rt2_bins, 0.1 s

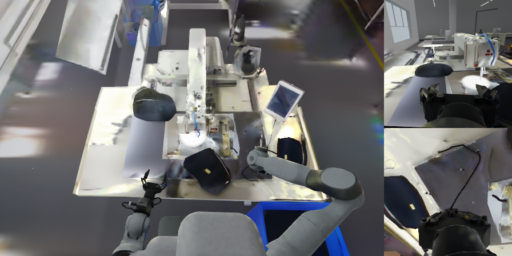R 545 -356 110, 40 -29 -87, 35 93 -15, 3. L 414 205 210, 95 -15 -27, -16 -99 0, 89. Camera 48 6 1350, 48 2 -88, 2 -100 -1

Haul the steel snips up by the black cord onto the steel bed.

0 139 128 119 112 130 144 255 128 128 128 128 128 128 0
